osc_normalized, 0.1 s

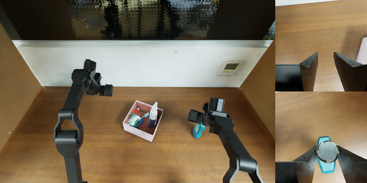R 362 -352 160, 56 -23 -79, -37 -93 1, 28. L 499 235 218, 41 -4 -91, -10 -99 0, 27. Camera -48 12 826, 68 0 -73, 0 -100 0

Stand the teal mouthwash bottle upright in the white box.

[-0.001, -0.004, 0.037, -0.002, 0.000, 0.006, 1.00, 0.000, 0.000, 0.000, 0.000, 0.000, 0.000, 0.34]
